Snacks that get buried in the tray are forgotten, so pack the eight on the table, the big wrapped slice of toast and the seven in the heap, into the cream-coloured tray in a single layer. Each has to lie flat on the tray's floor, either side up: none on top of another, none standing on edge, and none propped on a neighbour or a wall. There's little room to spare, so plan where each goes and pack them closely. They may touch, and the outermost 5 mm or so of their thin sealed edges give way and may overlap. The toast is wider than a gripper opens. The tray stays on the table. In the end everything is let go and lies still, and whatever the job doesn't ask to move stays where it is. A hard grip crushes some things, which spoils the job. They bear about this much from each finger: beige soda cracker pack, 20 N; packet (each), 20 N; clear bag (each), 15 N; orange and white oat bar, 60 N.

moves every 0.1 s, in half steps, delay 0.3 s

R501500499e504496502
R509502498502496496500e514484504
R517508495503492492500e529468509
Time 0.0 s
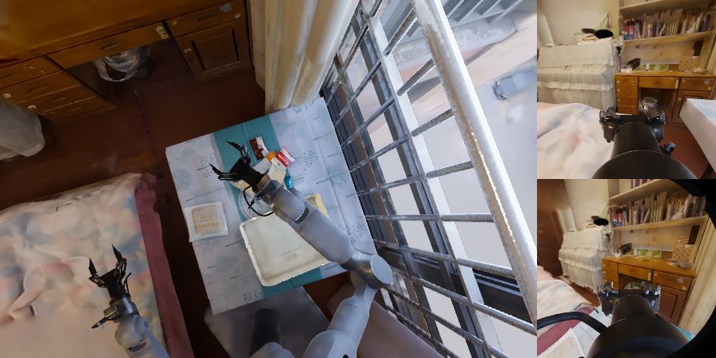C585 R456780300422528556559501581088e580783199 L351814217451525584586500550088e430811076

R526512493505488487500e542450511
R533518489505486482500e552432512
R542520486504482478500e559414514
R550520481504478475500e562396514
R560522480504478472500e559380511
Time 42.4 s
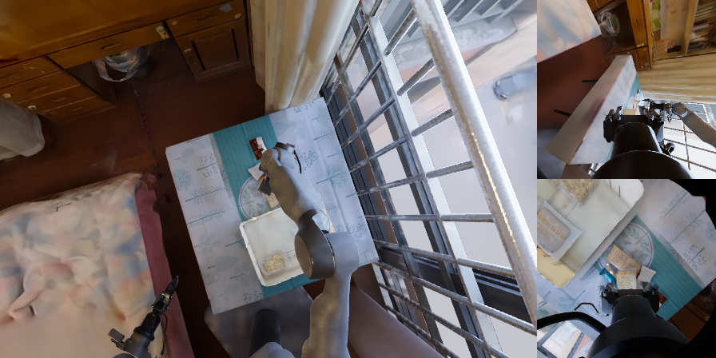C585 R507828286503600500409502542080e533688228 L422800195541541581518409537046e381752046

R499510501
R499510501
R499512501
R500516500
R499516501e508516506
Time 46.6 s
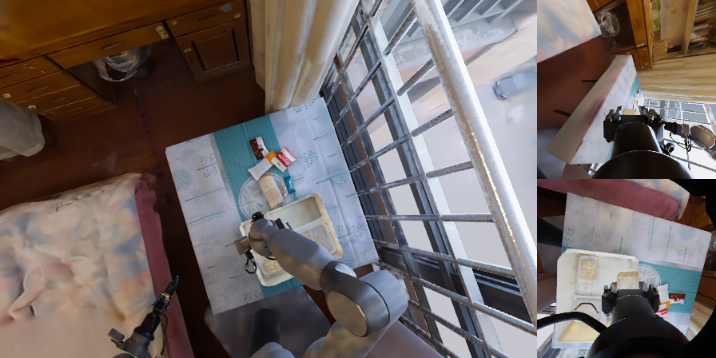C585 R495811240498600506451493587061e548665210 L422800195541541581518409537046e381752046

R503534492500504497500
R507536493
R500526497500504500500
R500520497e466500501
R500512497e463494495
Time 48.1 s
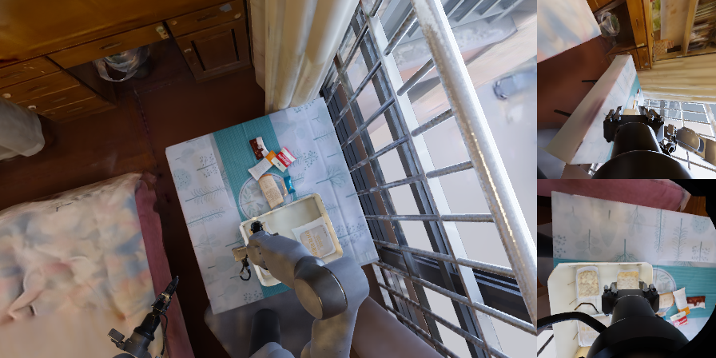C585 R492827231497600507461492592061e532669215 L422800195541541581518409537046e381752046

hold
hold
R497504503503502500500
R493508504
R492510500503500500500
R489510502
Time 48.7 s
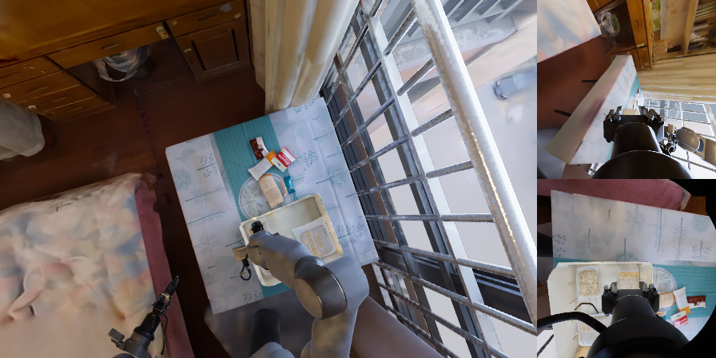C585 R493827232498600508462492592061e531670216 L422800195541541581518409537046e381752046

R490510501503500500500
R490510504
R493512501
R496514501e481506503
R499514499e481506503
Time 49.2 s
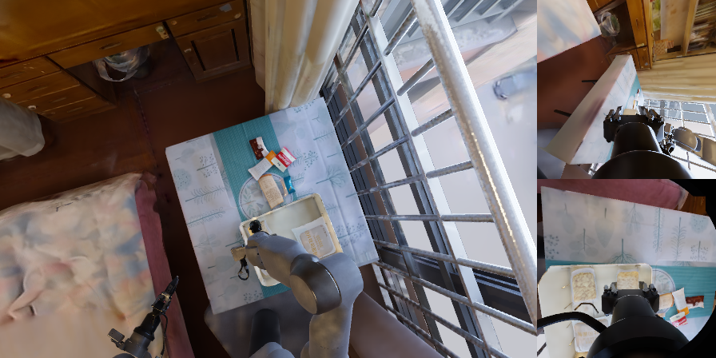C585 R491830232497599511463489592061e529672217 L422800195541541581518409537046e381752046

R501514499
R501512499
R499512499
R497512500
R497514497
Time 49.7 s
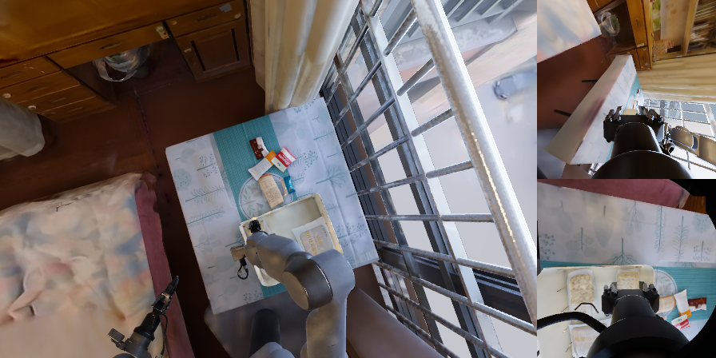C585 R490833233497599511463489592061e526674218 L422800195541541581518409537046e381752046

R500500500
R500500500
hold
hold
hold
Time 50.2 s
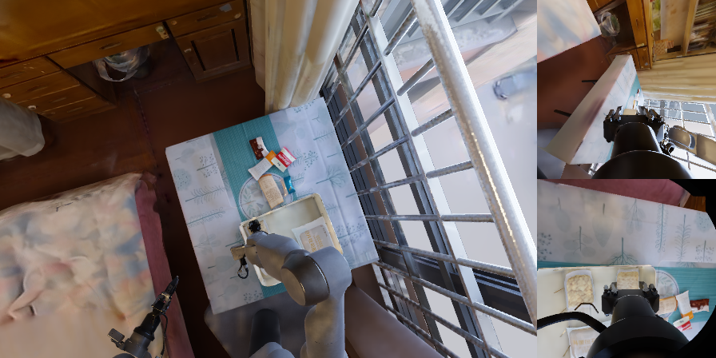C585 R490835233497599511463489592062e525676220 L422800195541541581518409537046e381752046

hold
R499500499500500500514
R499500499500500500510
R499500499500500500507
hold
hold
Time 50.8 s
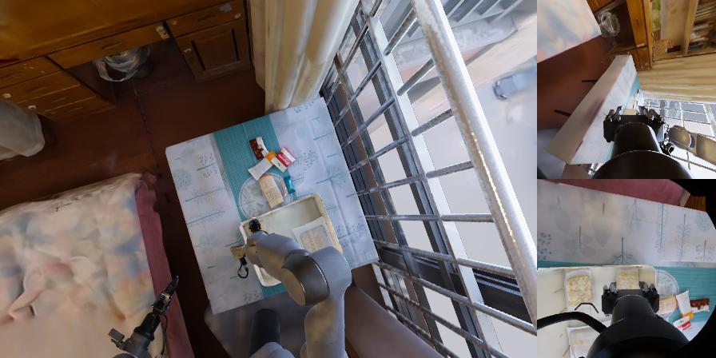C585 R490835233497599511463489592068e525676220 L422800195541541581518409537046e381752046

hold
R500492497
R500484497
R499464496
R497448494
R500430497500498500500
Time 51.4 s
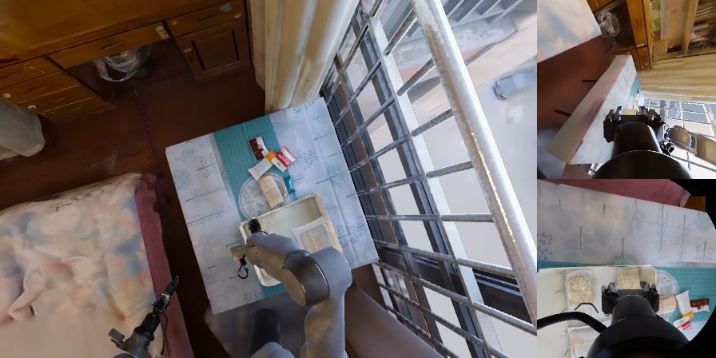C585 R490835233497599511463489592072e525675219 L422800195541541581518409537046e381752046

R503420500
R510426523500494500506e525446447
R516438542499490499506e522460456
R524462565499492499505
R522478575500492500500
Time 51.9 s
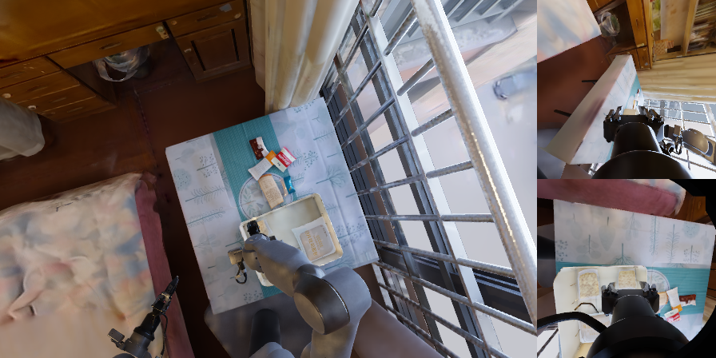C585 R490821231497599510462490592072e531665211 L422800195541541581518409537046e381752046

R524490565499494499500
R524494565499494499500
R526498571499492499500
R530500575499492499500
R528500575499492499500
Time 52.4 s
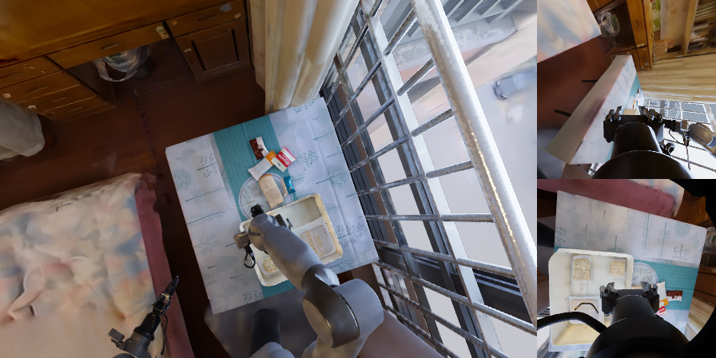C585 R495812245497600507453492588078e535661207 L422800195541541581518409537046e381752046

R530500575499492499500
R530500575499492499500
R530506575497492497500
R529512574497490497500
R529514571499490499500
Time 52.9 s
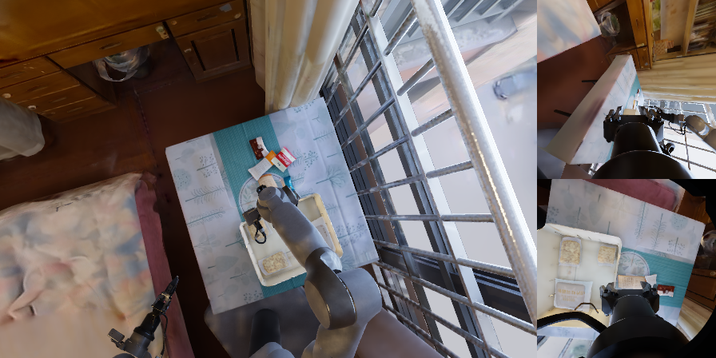C585 R501812262498600505445495584078e536666212 L422800195541541581518409537046e381752046

R531520569499492499500
R529526568497492497500
R528528566499490496500
R524530565500490497500
R524532562499490499500
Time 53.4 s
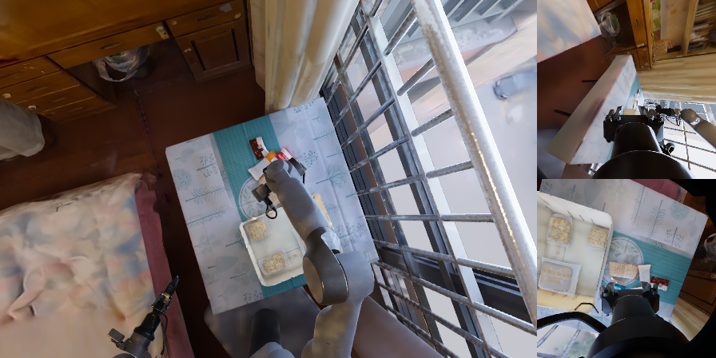C585 R507816279499600502438498579078e535675220 L422800195541541581518409537046e381752046

R524530556497492497500
R516518542500494497500
R511514536501494499500
R511516530499494499500
R514516528
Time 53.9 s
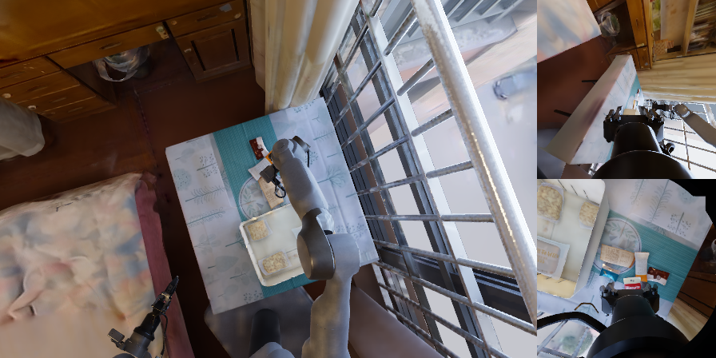C585 R513824292501600500432501573078e533687227 L422800195541541581518409537046e381752046

R512512525500496500500
R508508520
R508506515
R505506512499498499500
R507506510
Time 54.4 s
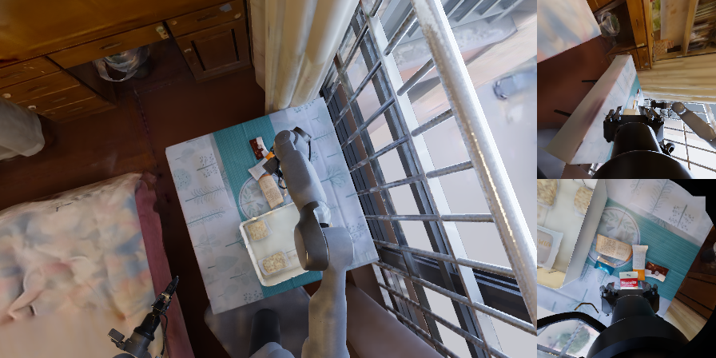C585 R515827299501600500429501570078e532694231 L422800195541541581518409537046e381752046

R506506513499498499500
R506506513
R505504509
R503500503
hold
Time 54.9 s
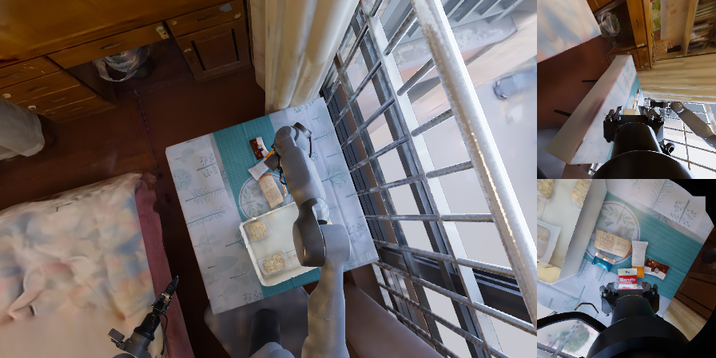C585 R516829302502600499428502569078e531698232 L422800195541541581518409537046e381752046

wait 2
R503506503504498504500
R504512504508498509500
R508514500509498510500
R508514500511498509500
R507510499507500505500
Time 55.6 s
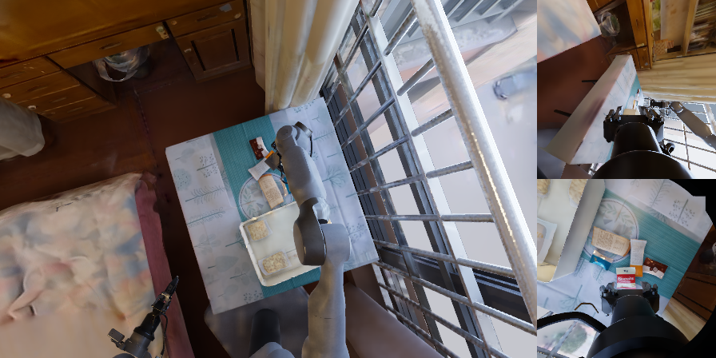C585 R515830303500600501427499568078e532699232 L422800195541541581518409537046e381752046

R506512497
R504512502
R504516502e510512505
R501514501e511512503
R501514501
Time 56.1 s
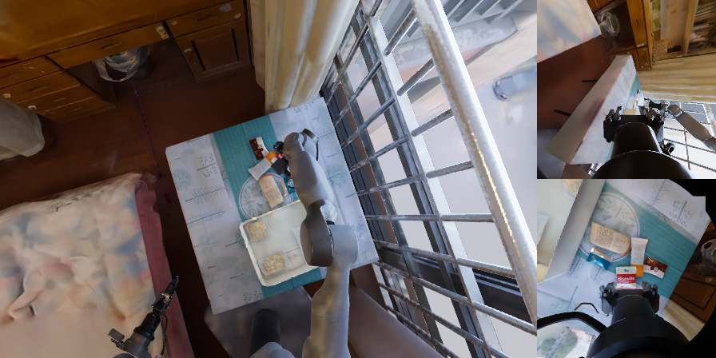C585 R516833304494600507427491568078e535697232 L422800195541541581518409537046e381752046

R501514501
R501516501
R501514501
R500508503
R500502503
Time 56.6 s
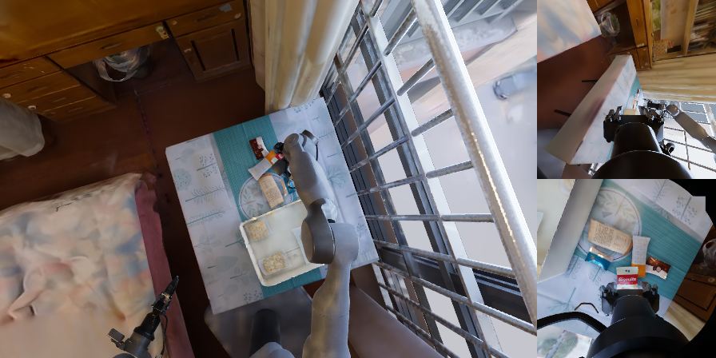C585 R517837303494600507427491568078e536700233 L422800195541541581518409537046e381752046

hold
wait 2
R500500503501498501495
R501498501500498500495
R501500499500500500492
R500500500500500500492
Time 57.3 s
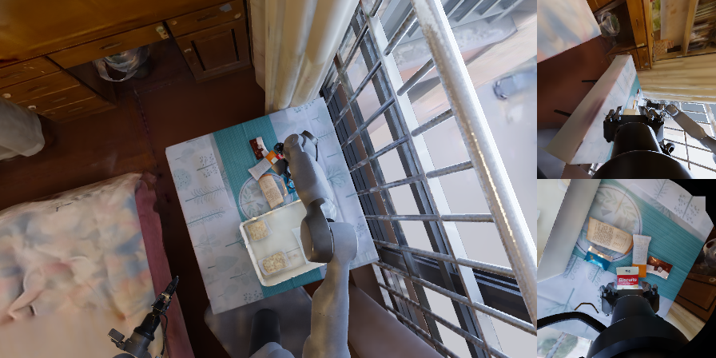C585 R517838304494600507427491568077e536701233 L422800195541541581518409537046e381752046

R499500501500500500492
R500500500500500500492
R500500500500500500492
R501500499500500500492
R500500500500500500492
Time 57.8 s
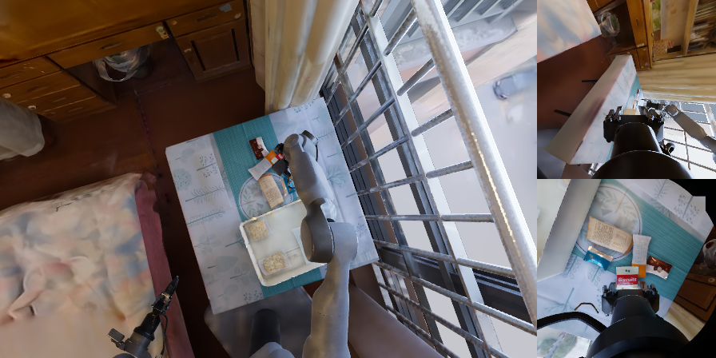C585 R517838304494600507427491567065e536701233 L422800195541541581518409537046e381752046

R500500500500500500492
R500492500500500500492
R500484500500500500495
R503468494499496499495
R508458488499490499506
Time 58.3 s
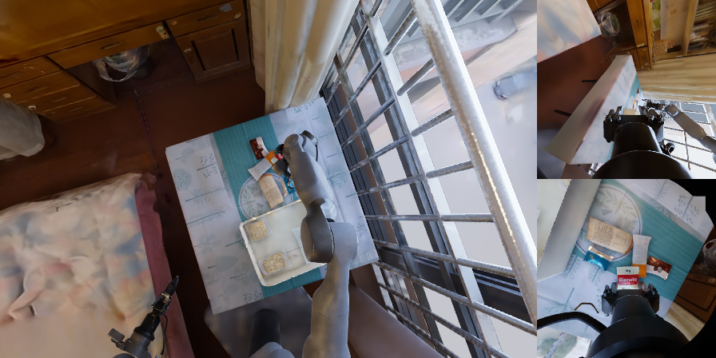C585 R516838304494600507427491567058e536700233 L422800195541541581518409537046e381752046

R511446476499482496500
R514442465497476494500
R515442454497468494500e531442472
R520446447499464493500e538442468
R518450440499464493500
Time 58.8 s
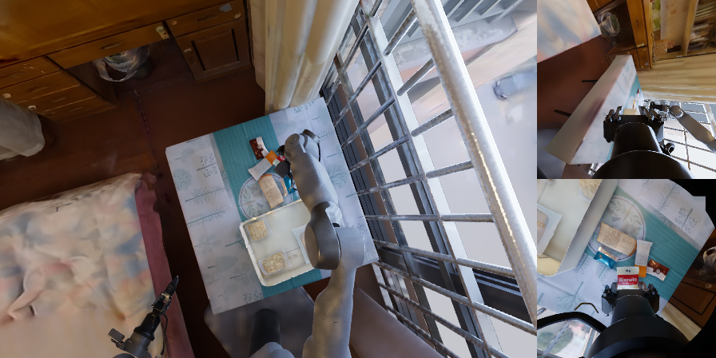C585 R518830301495600506422493562058e538694231 L422800195541541581518409537046e381752046

R517450439498464491500
R519458437498464491500
R520464436499464493500e547458463
R513482455499478496500e545480478
R511492452500480497500
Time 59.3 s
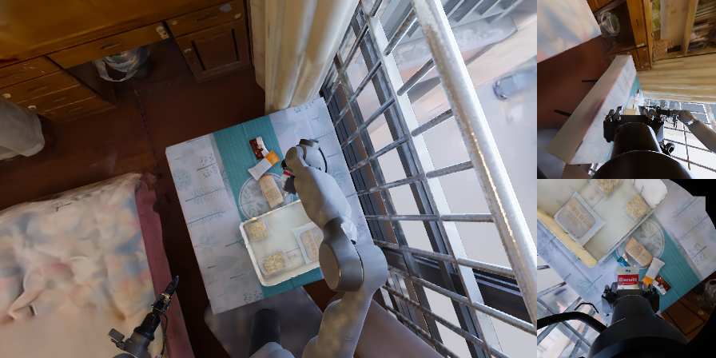C585 R523815288502600504405501531058e545679222 L422800195541541581518409537046e381752046

R517492441500470494500
R515494448499478496500
R517500447499478496500
R523502439502472493500
R518502443502478496500
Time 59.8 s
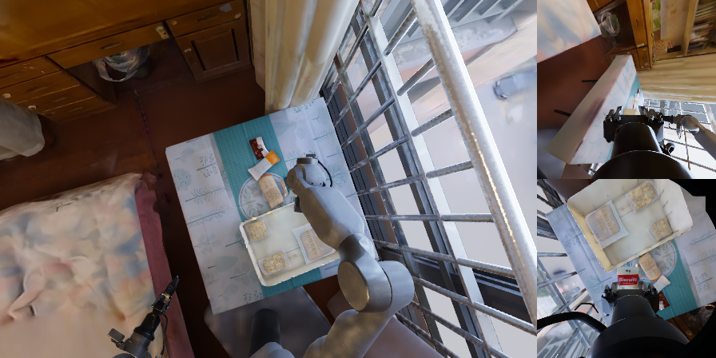C585 R528810275507600506400506507058e554671214 L422800195541541581518409537046e381752046

R517504441500476497500e532486473
R521508437503470494500
R512508448502480496500
R509526457500482497500
R511540468503480497500
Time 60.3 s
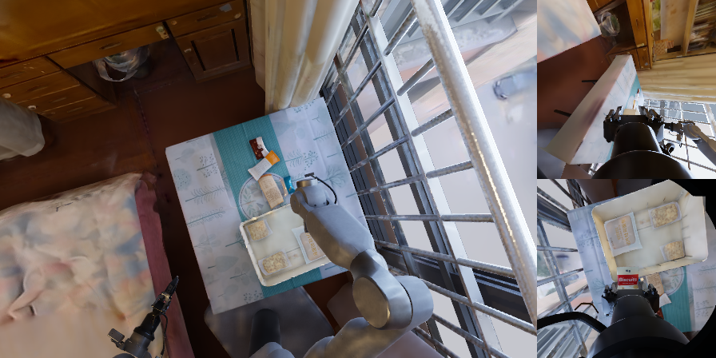C585 R534811263510599510402512484058e561667208 L422800195541541581518409537046e381752046

R510536467499486499500
R504532480499492499500
R502534493501494499500e488514519
R500534492500494500500e486514521
R500526494499494499500
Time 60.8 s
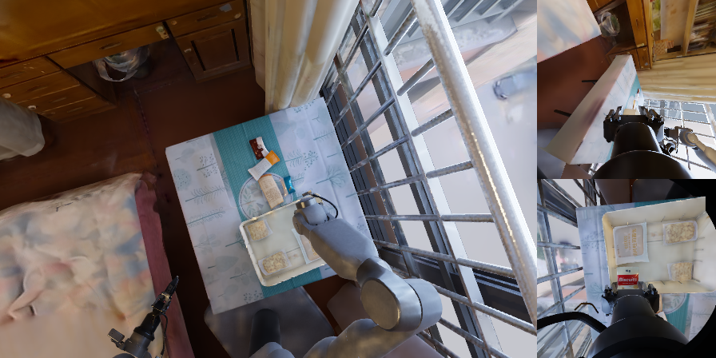C585 R536817254511599513406515469058e564668207 L422800195541541581518409537046e381752046

R499520499
R497512503
R498510504503498500500
R498512504
R499516499500496500500
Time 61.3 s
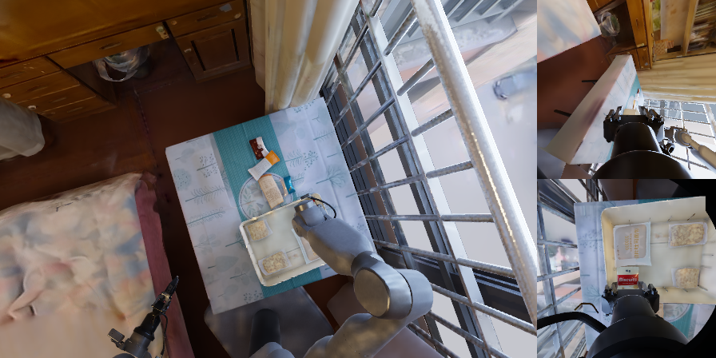C585 R537824252512598513407516466058e562671211 L422800195541541581518409537046e381752046

R499516499
R497510503
R497504503
R496500504
R497500503
